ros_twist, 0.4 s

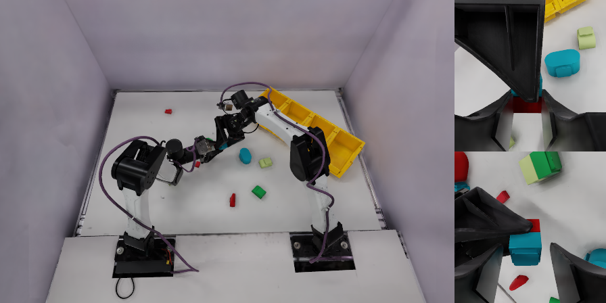R 378 32 95, 3 62 -78, 45 -71 -54, 54. L 371 50 85, 38 -92 -3, -89 -36 -29, 31. Camera -159 38 931, 51 -2 -86, -2 -100 1

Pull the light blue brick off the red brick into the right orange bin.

right_twist: {linear: {x: 0.000, y: 0.001, z: 0.000}, angular: {x: 0.00, y: 0.00, z: 0.00}}
right_gripper: {position: 0.050}
left_twist: {linear: {x: 0.000, y: 0.000, z: 0.000}, angular: {x: 0.00, y: 0.00, z: 0.00}}
left_gripper: {position: 0.000}
